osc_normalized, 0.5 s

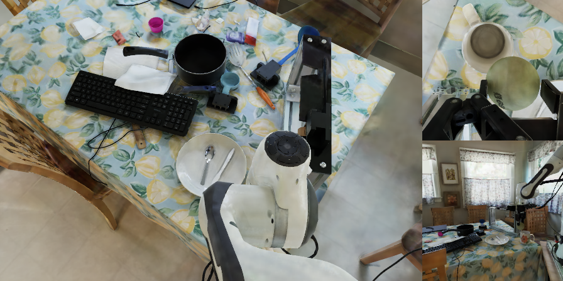R 304 -184 176, -1 2 -100, 47 88 1, 61. Camera 136 -8 971, 43 -15 -89, -34 -94 0

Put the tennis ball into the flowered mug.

[-0.098, -0.018, -0.074, -0.003, -0.001, -0.012, 0.49]
